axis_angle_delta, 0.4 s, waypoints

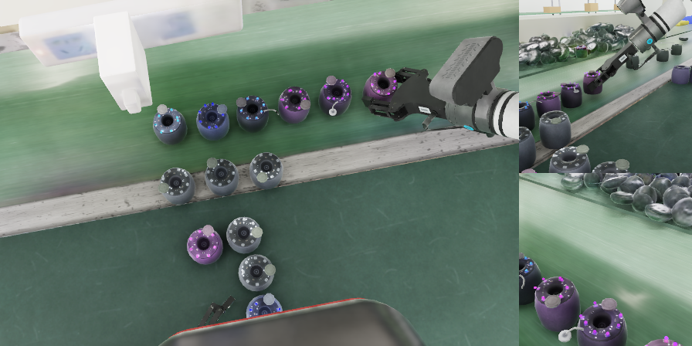R 439 -251 35, 58 47 -67, 63 -78 0, 51. L 125 25 75, 59 -71 -39, -77 -64 0, 64. Camera 118 8 783, 28 -5 -96, -18 -98 0

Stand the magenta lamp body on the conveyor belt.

right position: 0.6 0.3 -1.0; rotation: -0.06 0.14 -0.99 0.5; gripper: 4.2
left position: -0.6 -0.8 -0.4; rotation: -0.46 -0.17 0.87 2.0; gripper: 6.6
